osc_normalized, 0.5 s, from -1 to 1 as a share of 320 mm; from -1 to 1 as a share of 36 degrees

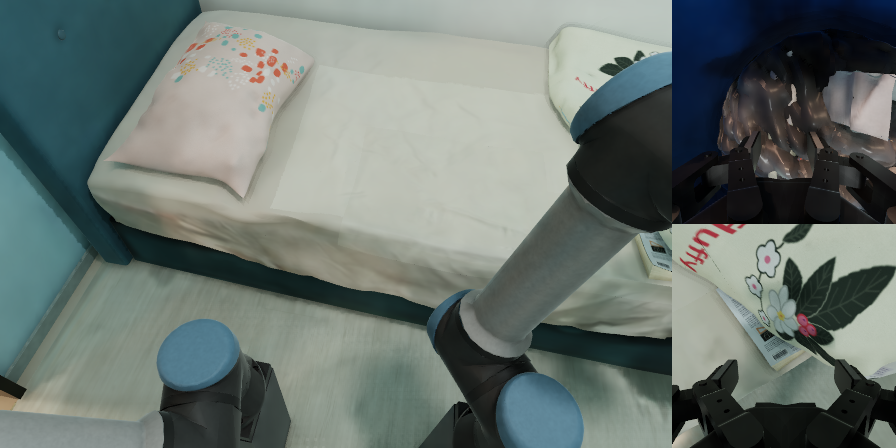R 466 -657 209, 17 -12 -98, -53 -85 1, 85. L -352 1000 165, -2 5 -100, 93 38 0, 42. Camera -194 1 864, 59 11 -80, 19 -98 0

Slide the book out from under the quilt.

[0.000, 0.000, 0.000, 0.000, 0.000, 0.000, -1.00, 0.007, -0.015, 0.167, 0.093, 0.042, 0.000, 0.01]
